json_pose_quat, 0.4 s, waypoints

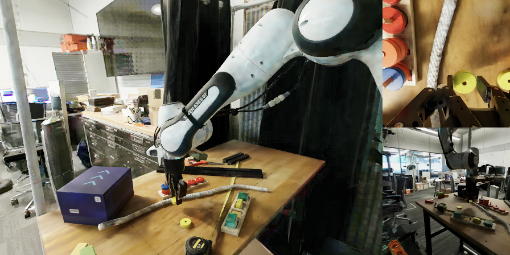R 612 73 46, 2 -2 -100, -97 24 -2, 35. Camera 93 461 471, 71 -65 -25, -68 -73 -5
{"arm": {"position": [0.612, 0.073, 0.046], "rotation": [0.001, -0.616, 0.787, -0.013], "gripper": 0.035}}

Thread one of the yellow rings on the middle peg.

{"arm": {"position": [0.667, 0.021, 0.090], "rotation": [-0.001, -0.621, 0.784, 0.001], "gripper": 0.000}}
